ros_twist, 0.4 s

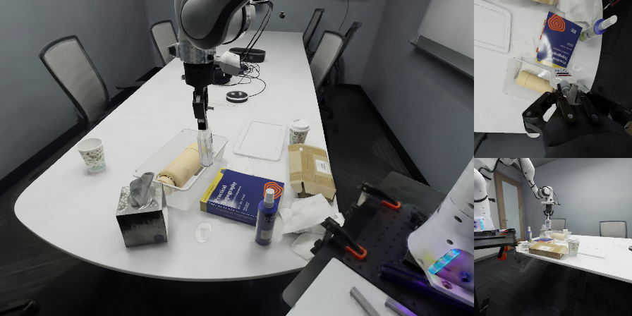R 609 136 293, -4 0 -100, -71 71 3, 27. Camera 91 543 641, 56 -59 -58, -71 -70 3

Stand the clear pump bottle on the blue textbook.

twist: {linear: {x: -0.085, y: -0.029, z: -0.077}, angular: {x: 0.00, y: -0.01, z: 0.73}}
gripper: {position: 0.000}
